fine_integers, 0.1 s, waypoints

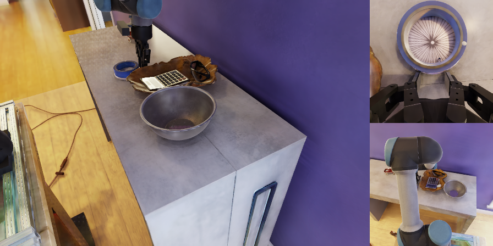R 513 297 20, -14 2 -99, 14 99 0, 40. Camera 223 -538 440, 37 67 -64, 85 -52 -6
51258,29727,1982,-2102,-29953,-96,4022

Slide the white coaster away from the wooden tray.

45122,31143,1926,-1952,-29977,-130,4018
